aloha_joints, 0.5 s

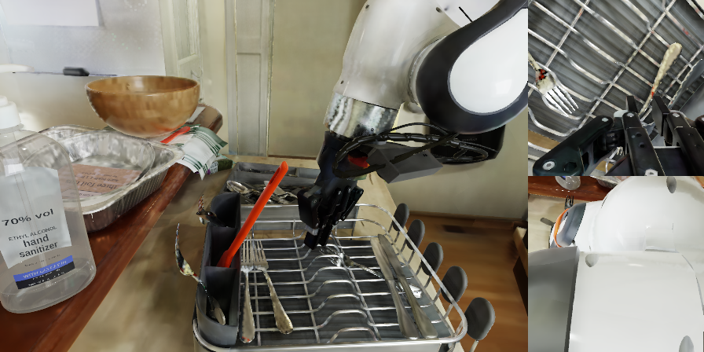R joints 7 5 12 -143 14 160 32, 491 177 157, 16 17 -97, 42 88 22, 22. Camera 405 600 472, 35 -82 -45, -92 -40 3
[0.116, 0.086, 0.216, -2.497, 0.241, 2.784, 0.553, 0.25]

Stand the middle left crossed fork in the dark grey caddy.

[-0.169, 0.445, 0.275, -2.143, 0.894, 2.423, 0.116, 0.25]
